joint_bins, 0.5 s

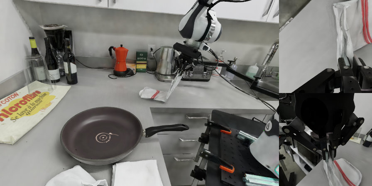R joints -26 11 -15 -137 24 158 39, 409 -360 181, 21 -4 -98, 96 -20 21, 9. Camera 279 519 470, 35 -82 -45, -90 -43 8

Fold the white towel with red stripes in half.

127 129 129 130 123 126 132 0
